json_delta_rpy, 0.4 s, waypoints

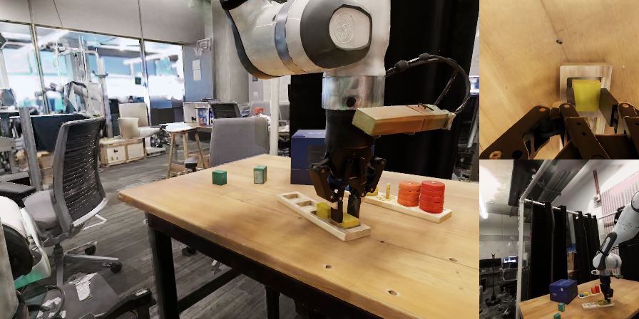R 485 -64 33, 1 0 -100, -95 31 0, 27. Camera 59 -307 224, 63 75 -21, 76 -65 -3

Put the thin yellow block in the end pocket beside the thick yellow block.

{"arm": {"position": {"x": -0.3, "y": 1.0, "z": -4.3}, "rotation": {"roll": 0.0, "pitch": 0.2, "yaw": 0.0}, "grip": 0.00}}
